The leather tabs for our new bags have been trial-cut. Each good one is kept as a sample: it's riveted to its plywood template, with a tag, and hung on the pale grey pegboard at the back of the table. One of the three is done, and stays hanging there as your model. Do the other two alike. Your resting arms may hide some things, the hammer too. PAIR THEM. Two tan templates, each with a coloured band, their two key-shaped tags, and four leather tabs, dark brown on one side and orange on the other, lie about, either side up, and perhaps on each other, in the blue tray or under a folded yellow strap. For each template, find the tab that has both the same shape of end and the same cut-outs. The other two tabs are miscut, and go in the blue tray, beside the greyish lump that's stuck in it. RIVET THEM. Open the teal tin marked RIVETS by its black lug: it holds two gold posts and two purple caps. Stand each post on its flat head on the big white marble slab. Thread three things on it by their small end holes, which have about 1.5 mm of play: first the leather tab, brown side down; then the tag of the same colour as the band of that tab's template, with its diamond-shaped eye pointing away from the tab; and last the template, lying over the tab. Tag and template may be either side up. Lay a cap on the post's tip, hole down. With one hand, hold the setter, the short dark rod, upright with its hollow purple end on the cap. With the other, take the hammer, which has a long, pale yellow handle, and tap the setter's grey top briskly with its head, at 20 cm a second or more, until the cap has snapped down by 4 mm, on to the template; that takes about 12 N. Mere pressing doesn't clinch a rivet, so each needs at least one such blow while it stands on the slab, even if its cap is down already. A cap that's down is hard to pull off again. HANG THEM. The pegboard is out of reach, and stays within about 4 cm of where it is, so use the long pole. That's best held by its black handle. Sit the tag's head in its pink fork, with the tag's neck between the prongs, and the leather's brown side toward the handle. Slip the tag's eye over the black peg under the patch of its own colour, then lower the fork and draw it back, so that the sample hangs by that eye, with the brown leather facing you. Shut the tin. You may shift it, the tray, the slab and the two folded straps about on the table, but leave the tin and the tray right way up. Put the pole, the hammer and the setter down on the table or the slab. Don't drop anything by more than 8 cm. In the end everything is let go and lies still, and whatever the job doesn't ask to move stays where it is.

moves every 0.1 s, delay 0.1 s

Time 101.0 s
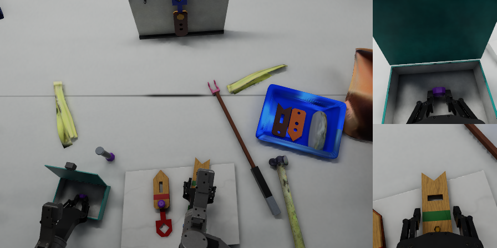C572 R508705268511575565599500484056e572623205 L415710257515559579598501481021e375614156

R500490500 L500501499499500500480
R501479500
R526480500500496500500 L500491499
R551488499500493500500 L500481499
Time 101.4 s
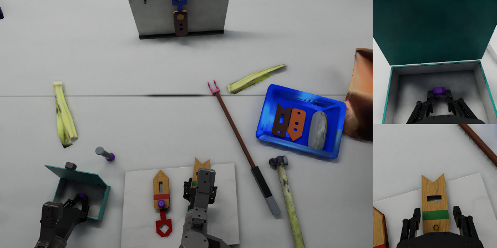C572 R511699268508576565599500488056e579620203 L415710256515561578598500481021e375613154

R571497498500493499500 L509466500508508506490
R572500496499491500500 L518458499515515512490
R575502495499491500500 L529469492520522518490
R576501495499492499500 L535480490525527522490
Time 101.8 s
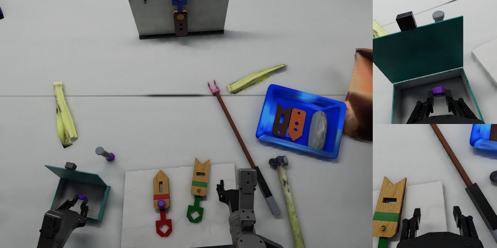C572 R539699267499576565600500501056e603613191 L422695256523547585590525463021e373612149

R575502494499493499500 L538490486525529523490
R574501496500493500500 L537492487525529524490
R563504496499494500500 L536492489525528523490
R553505498499496499500 L536492491526529523490
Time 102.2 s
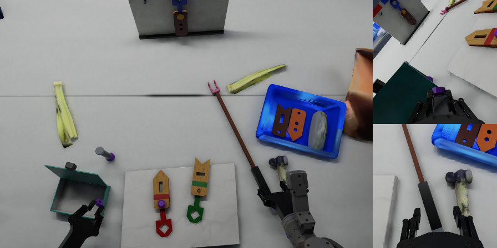C572 R567700265491577564599500514056e619608175 L439690250548525584552569450021e374614152

R528506500 L536493494526529523490
R512507500 L535494497527529522490e505510517
R500505500 L536494500528529522490e507511520
R500503499 L534495503528528522490
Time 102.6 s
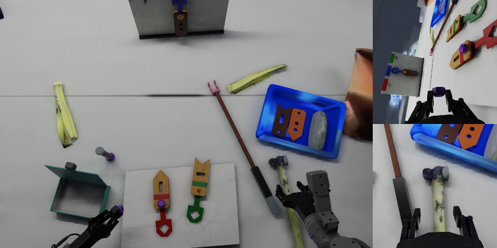C572 R574702265491577563599499515056e622607169 L455688247576516563503596472021e377616160

L535496504528529523490
L535495508528528523490
L536496511528528523490
L537497512529529523490
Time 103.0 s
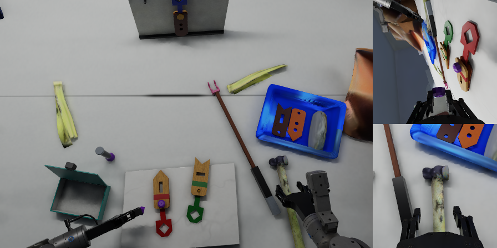C572 R574702265491577563599499515056e622607169 L470689247591526533466592519021e383617173

L537498514529529523490
L537499515528529523490
L538501517529528525490
L538503518529526526490e532484533
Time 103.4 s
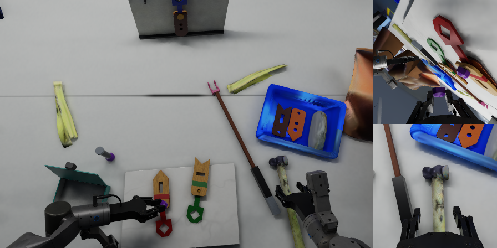C572 R574702265491577563599499515056e622607169 L485691251586550510458558570021e394612188

L538504517529526526490e535483531
L539503518529526526490
L534502516524522522490
L527504513520518518490
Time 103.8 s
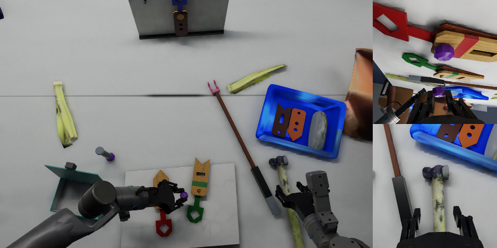C572 R574702265491577563599499515056e622607169 L499694257565576507477511597021e408606199

L513506508511509510490
L505505502503502503490
L499505502
L500502500
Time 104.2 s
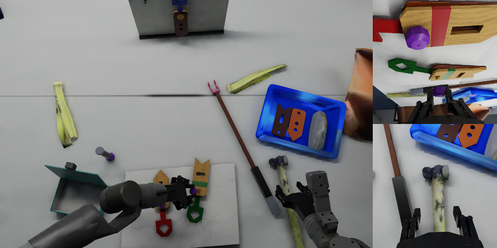C572 R574702265491577563599499515056e622607169 L503697259558581510484500599021e415603203

hold
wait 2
L507502502
L514505503
L513509502
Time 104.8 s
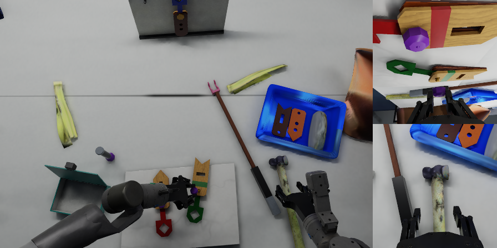C572 R574702265491577563599499515056e622607169 L505698260558581510484499599021e416604204

L507512502
L503511501
L501509500
L500506500
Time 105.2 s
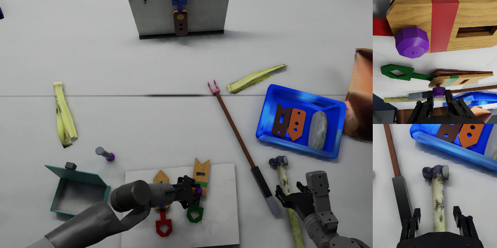C572 R574702265491577563599499515056e622607169 L507702260558581510484499599021e419607205

L500504500
L500502500
L500501501
hold
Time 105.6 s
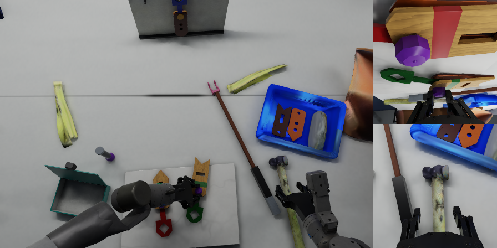C572 R574702265491577563599499515056e622607169 L507703260558581510484499599021e419607205

hold
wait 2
L500501500500500500514
L500501500500500500510
L500500500500500500508
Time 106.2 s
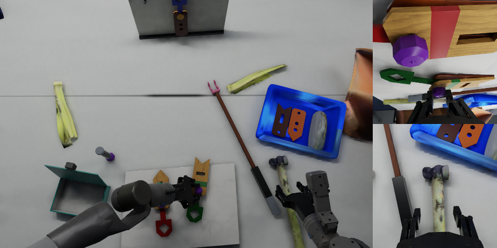C572 R574702265491577563599499515056e622607169 L507703260558581510484499599030e419607205

hold
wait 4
L500491500
L500481500
L482470505499498500500
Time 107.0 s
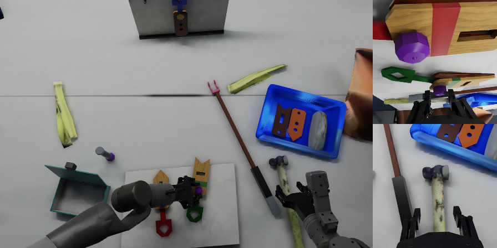C572 R574702265491577563599499515056e622607169 L507700260558581510484499599030e417605204

L465463510499496501500
L451462515500493502500
L448464514500493502500
L446467515499492502500
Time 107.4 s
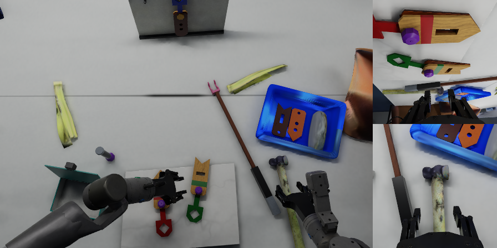C572 R574702265491577563599499515056e622607169 L489686264555582513477500597030e409597199

L446468516499492503500
L443471516499492503500
L442473517500491503500
L440478519500490503500e482498484
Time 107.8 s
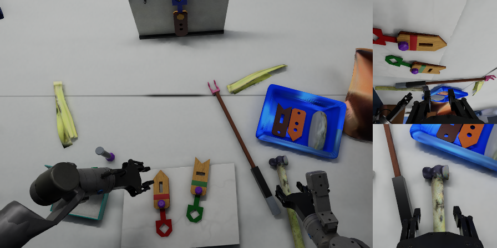C572 R574702265491577563599499515056e622607169 L467674270550585517466501594030e400591192

L440481519499491503500e486502488
L440489520499490502500
L439495521499489503500
L438505521498489504500
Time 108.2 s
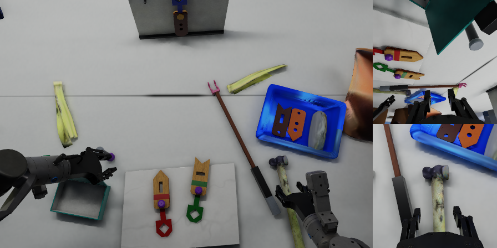C572 R574702265491577563599499515056e622607169 L442669278543587522454501589030e396592188

L440512521499489504500
L450517517499490503500e502517507
L459517514498492503500e503518508
L475512509498494501500
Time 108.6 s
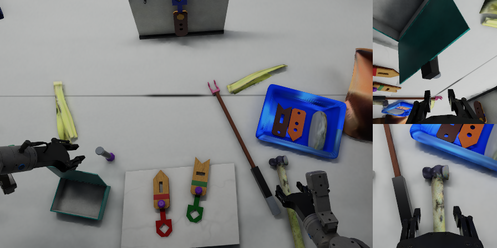C572 R574702265491577563599499515056e622607169 L421674285535590526442500582030e397595190

L485508506499496500500
L494504503
L499501501
hold
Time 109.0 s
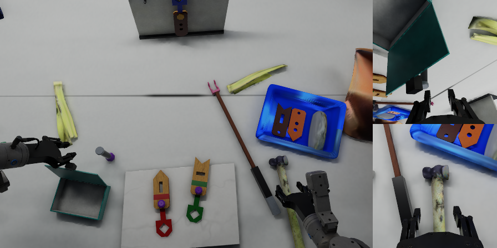C572 R574702265491577563599499515056e622607169 L417676287534590526439500580030e398598192

hold
hold
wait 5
L500500500500500500478
L500500500500500500478
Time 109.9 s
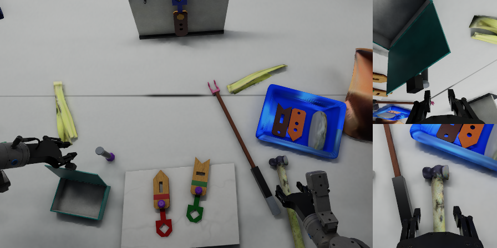C572 R574702265491577563599499515056e622607169 L417676287534590526440500580022e398598192

L500501500500500500487
hold
hold
hold
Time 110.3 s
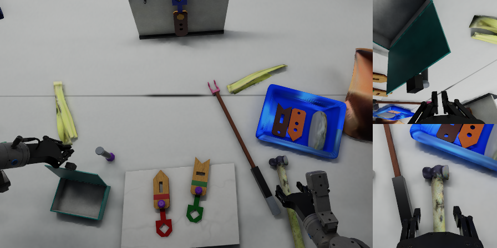C572 R574702265491577563599499515056e622607169 L417676287535590526440500580008e398599192

hold
L501505501
L503509503
L504509497
L504506489
L498496471
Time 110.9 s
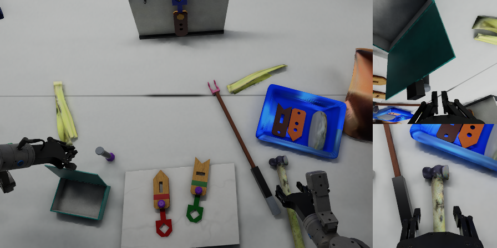C572 R574702265491577563599499515056e622607169 L419680285534590526440500580008e395599188

L493487457
L491491451
L492497450
L492508450
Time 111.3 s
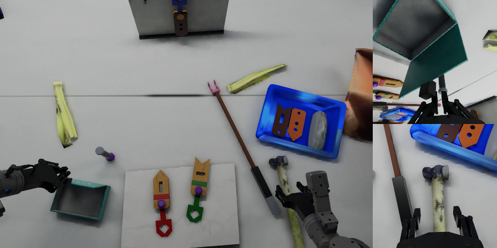C572 R574702265491577563599499515056e622607169 L416677266534590526440500580008e384597173

L493516453e476519453
L494527457e482522460
L496533462
L496537470
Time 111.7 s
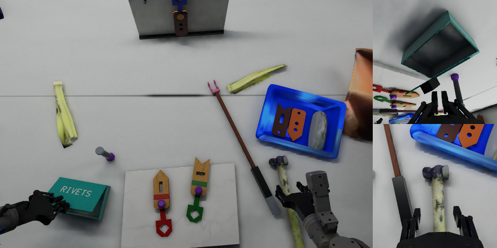C572 R574702265491577563599499515056e622607169 L413686249534590527440499580008e376603158

L497538477
L498528486
L498519490
L499509496
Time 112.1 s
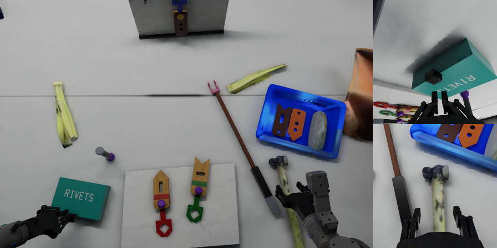C572 R574702265491577563599499515056e622607169 L412697243535590526440500580008e374605154

L499504498
hold
hold
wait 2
L499492500500500501533
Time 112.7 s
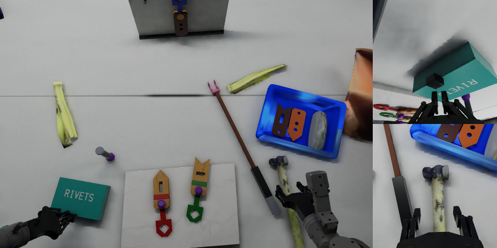C572 R574702265491577563599499515056e622607169 L412698243535590526440500580008e374605154

L500482500500500500533
L508479524503502497522
L514483547505505495505
L516489558505506494500
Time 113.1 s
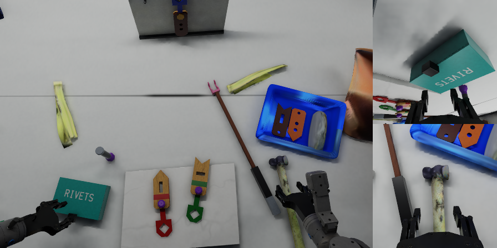C572 R574702265491577563599499515056e622607169 L415691252539588528442500582039e377605161

L516494560505506494500
L516496560505506494500e529511553
L517496560505505494500e535519552
L515503544503503495500
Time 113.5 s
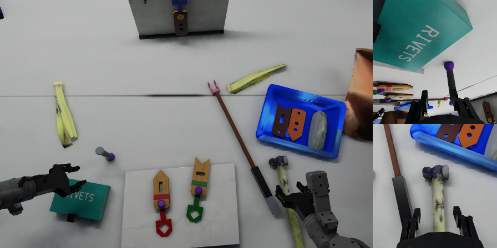C572 R574702265491577563599499515056e622607169 L423688277551581530450499587039e387606180

L513510529501502497500
L507511514
L505508506
L502503501
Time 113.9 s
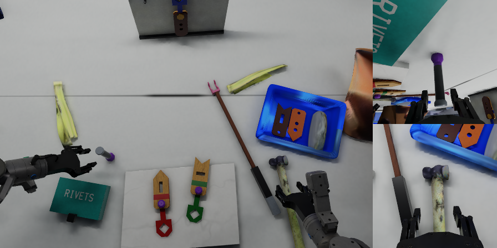C572 R574702265491577563599499515056e622607169 L426692284553579530451500587039e395611190

hold
hold
hold
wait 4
R500506507500500500483 L503505503
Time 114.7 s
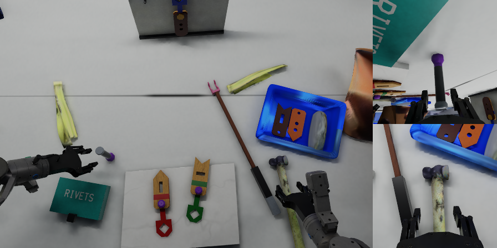C572 R574702265491577563599499515056e621608170 L427692284553579530452500587039e396612191

R500511513500499500483 L507511506
R501518512500499500489 L512517507
R502522508 L513520507
R501519502 L513519506
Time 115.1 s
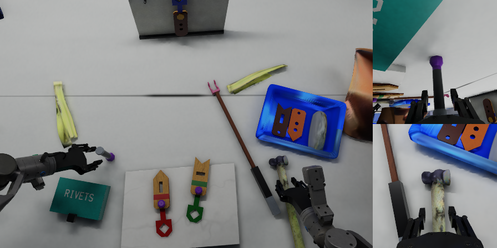C572 R574708269490576564599500516040e619609174 L430697287553579530451500587039e399615193

R501514499 L512518505
R501507500 L508513504
R501503500 L506510503
L503505501
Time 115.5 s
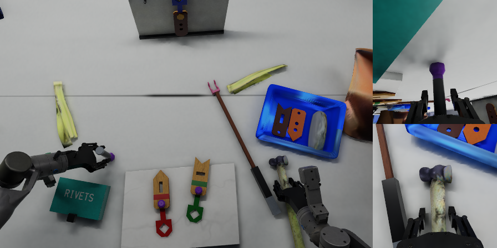C572 R574712269490577563599500516040e618611176 L434702289553579530451500587039e403618196

L502502499
hold
hold
hold
R500500500500500500460 L500500500500500500461
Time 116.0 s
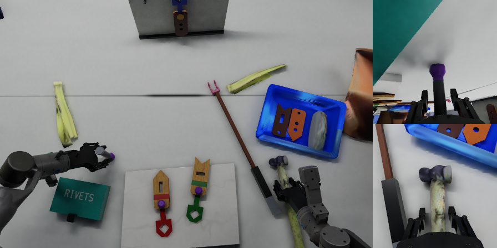C572 R574712269490577563599499516040e618611176 L434703289553579530451500587040e404619196

R500500500500500500460 L500500500500500500461
R500500500500500500474 L500500500500500500474
R500500500500500500477 L500500500500500500482
R500500500500500500476 L500500500500500500482
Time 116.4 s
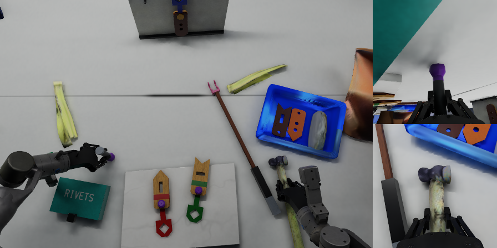C572 R574712269490577563599499516024e618610175 L434703289553579530451500587019e404619196

R500500500500500500476 L500500500500500500482
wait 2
R501491497
R501482495
R486466498497504496490
R470455500495507492490
R446449508495506494490 L500490500
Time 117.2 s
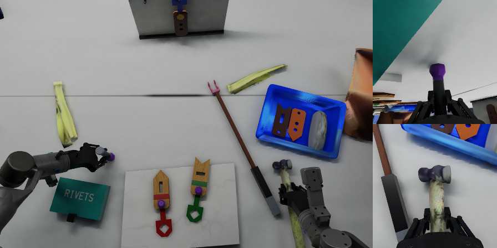C572 R571703266500582558599493509024e616607178 L434703289553579530451500587019e403618196

R442454512494508496490 L500480500
R439459517497507501490 L520473494
R441461520499506505490 L541473485
R442464519499505510490e475506522 L561479476
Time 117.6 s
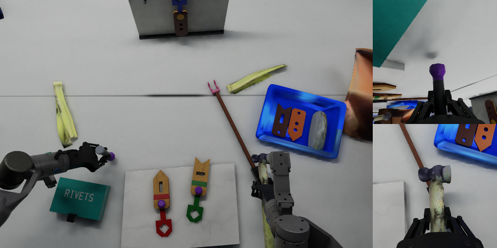C572 R548688269507587549600494498024e605604190 L442695286552580530450500587019e399612193

R441464519501504514490e480512516 L566485474
R441468512501504522490 L570488472
R441467507501502528490 L569488473
R450464498503500536490e519527484 L568488473
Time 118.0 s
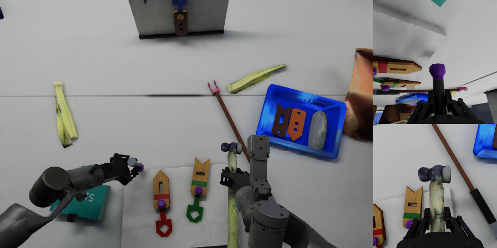C572 R523675274483585550597524494024e602609193 L468690276552580531450500586019e397608192

R456463489504499542490e531538471 L570489473
R471469474502498545490 L570489473
R480471465501497545490 L569490472
R493474460501499543490 L558493476
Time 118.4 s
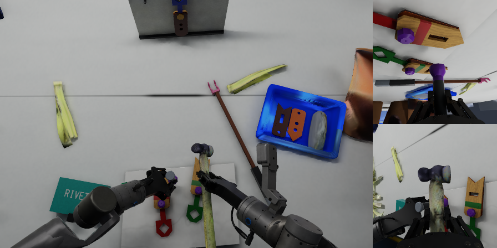C572 R508661266434554552563578500024e612620180 L495686266553579531450500587019e402608195

R497475454501499544490 L549495480
R501482456500499537490 L527501489
R503487462498499531490 L511505494e504509503
R502490475498499521490e504514477 L501504500e500507500
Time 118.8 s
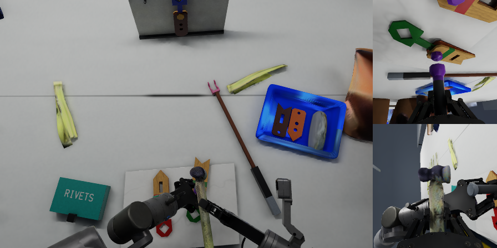C572 R507651249414509551511599502024e621629163 L507686260553579530452500588019e407609199

R501495484499500512490
R501494493500500506490 L500499502
R500495497
R500495500
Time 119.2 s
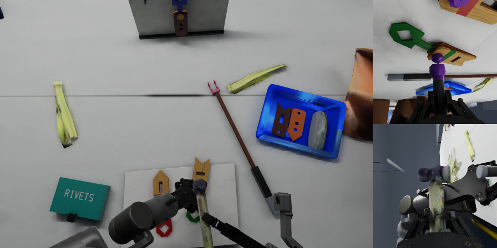C572 R508651245414501551501600500024e621632158 L507687260553579530451500587019e407611199

R499495500
R499495500
R499496499
R499497499
hold
